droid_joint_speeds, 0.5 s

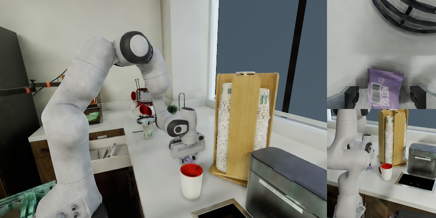R joints 5 34 -6 -130 10 162 -44, 518 -23 16, -1 0 -100, 98 -19 -1, 66. Camera -14 -582 506, 55 80 -26, 82 -58 -4

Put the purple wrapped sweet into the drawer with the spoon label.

[-0.01, 0.01, 0.01, 0.00, 0.01, 0.02, 0.00, 0.37]
